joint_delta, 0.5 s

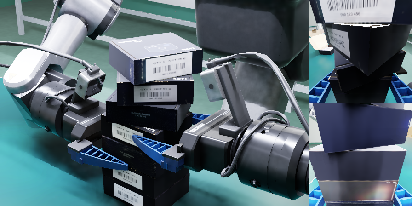R joints -36 -28 35 -53 45 -69 -23, 373 37 72, 0 100 -6, 100 0 0, 92. L joints -36 46 -39 -63 -31 -75 21, 372 74 126, -1 -100 -7, -100 1 0, 92. Camera 885 463 465, -72 -56 -42, -62 79 1

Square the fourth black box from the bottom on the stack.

R500500500499501500500509 L497499499507501498501509
